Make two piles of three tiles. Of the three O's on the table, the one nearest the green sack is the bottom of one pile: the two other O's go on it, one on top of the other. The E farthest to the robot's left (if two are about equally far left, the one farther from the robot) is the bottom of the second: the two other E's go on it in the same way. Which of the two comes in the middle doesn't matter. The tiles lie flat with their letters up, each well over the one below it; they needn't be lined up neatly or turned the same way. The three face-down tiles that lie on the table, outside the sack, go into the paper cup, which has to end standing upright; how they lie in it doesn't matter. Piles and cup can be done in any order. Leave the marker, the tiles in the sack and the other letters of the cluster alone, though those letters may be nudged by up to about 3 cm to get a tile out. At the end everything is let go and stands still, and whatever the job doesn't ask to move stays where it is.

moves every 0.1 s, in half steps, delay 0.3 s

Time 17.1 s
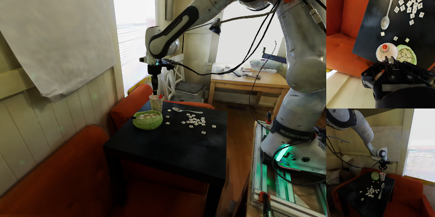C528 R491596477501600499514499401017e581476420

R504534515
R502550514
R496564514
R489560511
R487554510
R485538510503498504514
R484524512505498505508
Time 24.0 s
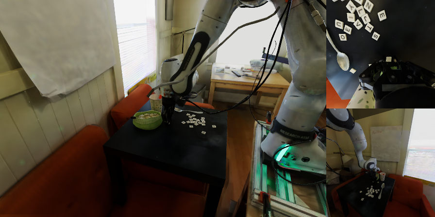C528 R511628446500600500458500409023e576475413

R503498496500500498483
R503486496500500498483
R502476498
R500448502500496500490
R497424504500492500490
R493394509498482500490
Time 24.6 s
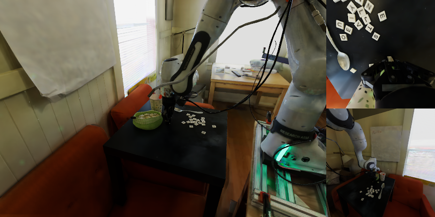C528 R511628446500600500458500409017e577473412

R490374513498476500490
R485366522496472501490
R480368530496470501490
R466400546494470501490
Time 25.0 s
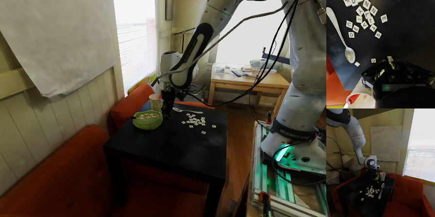C528 R510616448501600502464502407017e582468408

R452430560494472501490
R448462560492476503490
R439488567492478503490
R432506570490478503490
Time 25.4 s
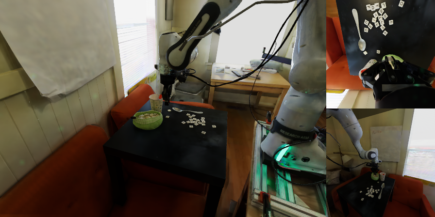C528 R508597454502600504477504403017e589463405

R428518569490478503490
R431522567490478503490
R437522562492480503490
R445520553492482503490
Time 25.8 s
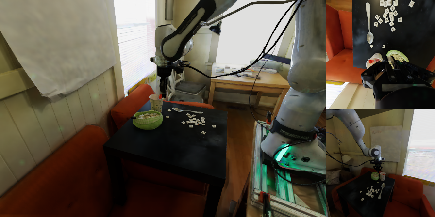C528 R503593464502600504487504401017e588465408

R452518546494484503490
R459516539494486503490
R466516530496488503490
R469516524496490501490
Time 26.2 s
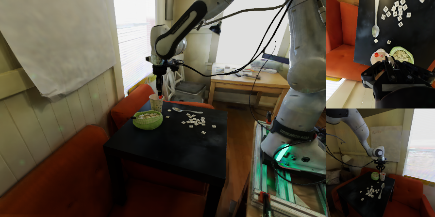C528 R498594471501600502494502400017e584469413

R471516522496490501490
R471514524494490501490
R469514524494490501490
R471514524494490503490
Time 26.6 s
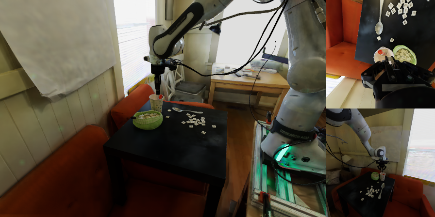C528 R496594474501600502498502400017e583471415

R473516519496492503490
R478516515496492503490
R481516510496494501490
R481516508496494501490
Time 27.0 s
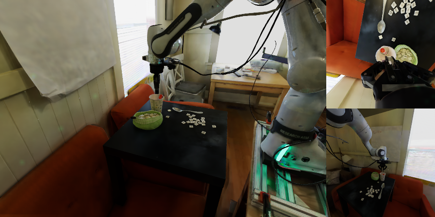C528 R494594476501600502501502400017e582473416

R481516508496496501490
R481516508494496503490
R483514506496496503490
R489510507
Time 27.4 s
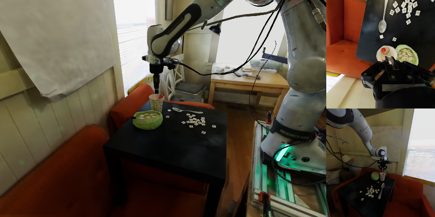C528 R494594477501600502502502400017e581474417

R494506503
hold
R499496496
R501496494
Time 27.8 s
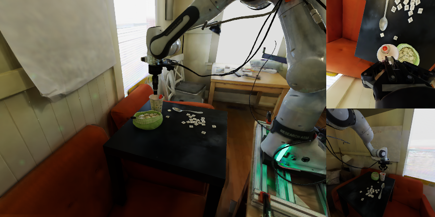C528 R492597478500600500503500400017e581476419

R503496496
R504496497
R504496497
R504496497
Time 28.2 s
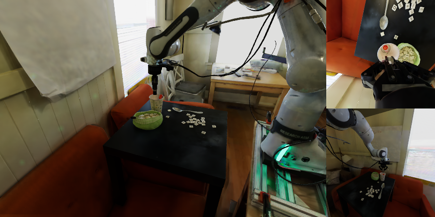C528 R491597478500600500504500400017e581476420

R504496497
R504496497
R504496497
R504496497
R504498497
R504500497
R504502497
R504502499
hold
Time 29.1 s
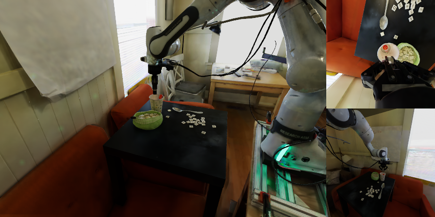C528 R491596478500600500504500400017e581476419

hold
hold
hold
hold
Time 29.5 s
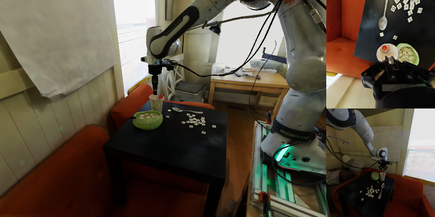C528 R492596477500600500504500400017e581476419

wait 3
R494520503
R491538505
R489556507
R487572508
R485568508
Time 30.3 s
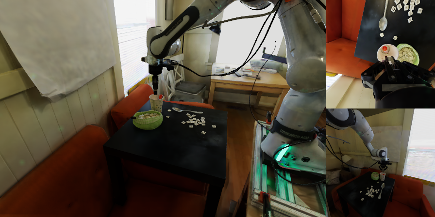C528 R493597477500600500503500400017e581476419

R485558508
R485538510502500500514
R484524512504500501508
R482514514504500501508
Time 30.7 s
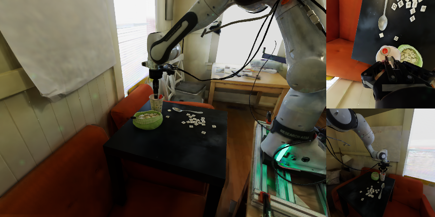C528 R493605477500600499503499400017e579478421

R482510514
R484484512
R489456511
R504426513504496503500
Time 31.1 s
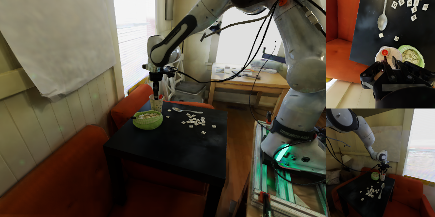C528 R493606477501600498503498400025e579479421

R523402511501492504500
R557416514497488506512
R585440511495484507512
R606468510493482507508
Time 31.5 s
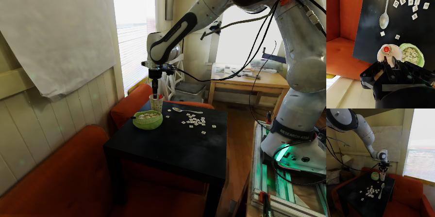C528 R491599480498600501504501400025e581477420

R585486501495486505500
R575510500497486510500
R567528499496484512500
R563536498496482514500
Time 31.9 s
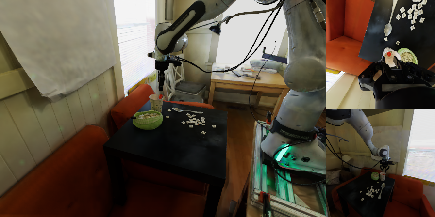C528 R504592484496600499511500401036e588471419

R545556496496482514500
R525572493498482514500
R504580488498482514500
R488592486496480516500
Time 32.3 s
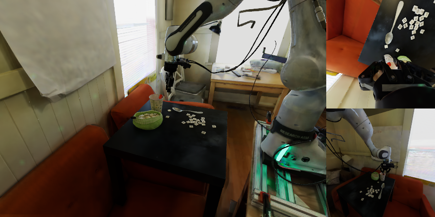C528 R514597486491600497518499402036e593469420

R481598489496480518500
R479590493496482518500
R478580497496484516500
R476566497496488514500
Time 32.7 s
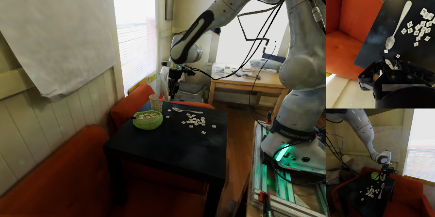C528 R516609484487599496527499404036e594473424

R474552499498490512500
R474538501498492512500
R471532502499494510500
R473526505499496508500
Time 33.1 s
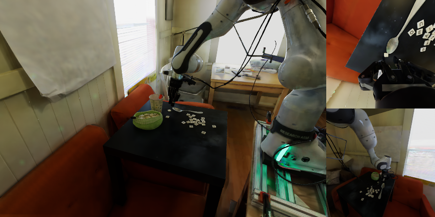C528 R516620483483598493533499405036e593478430

R473524507499496506500
R473522507499498506500
R473522507499498506500
R473522507
